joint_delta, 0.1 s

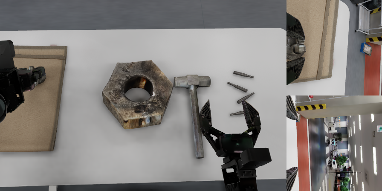R joints 31 -1 -3 -124 -6 -3 3, 449 -247 209, 100 1 3, 1 -100 -5, 93. L joints -24 25 -3 -88 36 61 15, 619 357 63, 70 7 -71, 10 -99 0, 39. Camera 149 -4 864, 42 -3 -91, -2 -100 2

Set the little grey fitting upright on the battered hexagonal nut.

L502500499501499493498461
